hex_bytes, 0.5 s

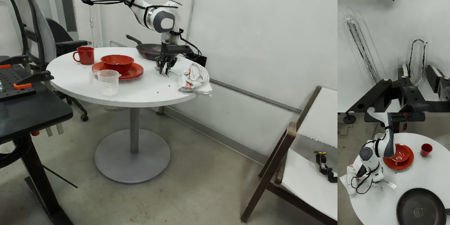R 12 340 964, -5 100 7, -87 -1 -49, 32. Camera 353, 6 53 85, 99 -11 0

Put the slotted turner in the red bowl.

8057FC8047EB8077F4FFF
